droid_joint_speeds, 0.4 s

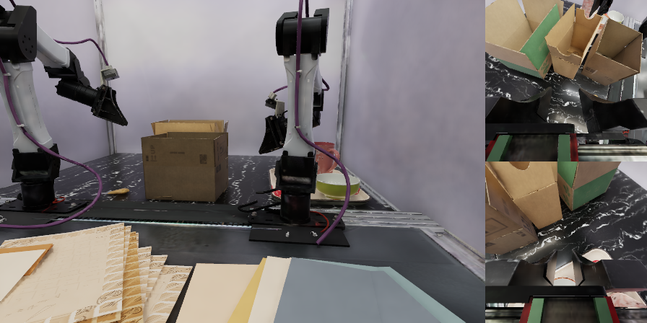R joints -12 86 48 -24 -63 -56, 318 -226 112, 39 84 -39, 90 -44 -5, 32. L joints 16 78 64 -59 67 68, 283 240 201, 36 -85 -38, -91 -41 8, 60. Camera -557 -257 250, 97 12 -20, 12 -99 0

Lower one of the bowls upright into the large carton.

[-0.29, 0.04, 0.27, -0.50, 0.20, -0.11, 0.63, 0.16, -0.26, 0.15, -0.10, -0.19, -0.35, 0.29]
